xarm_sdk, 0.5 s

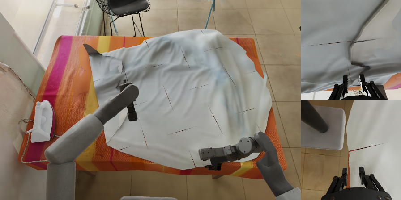R 323 -284 45, -7 47 -88, 99 14 0, 25. L 669 95 76, 48 13 -87, -26 96 0, 25. Camera 130 -58 1013, 47 3 -88, 2 -100 -3
right.set_servo_cartesian([322.8, -283.9, 45.0, -179.7, -28.2, 97.8])
right.set_gripper_position(295)
left.set_servo_cartesian([668.8, 95.5, 76.0, 179.9, 29.8, -164.7])
left.set_gripper_position(298)

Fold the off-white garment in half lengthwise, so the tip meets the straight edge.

right.set_servo_cartesian([323.2, -287.8, 34.7, -179.8, -27.9, 98.7])
right.set_gripper_position(293)
left.set_servo_cartesian([667.2, 94.1, 62.0, 180.0, 29.7, -164.8])
left.set_gripper_position(296)
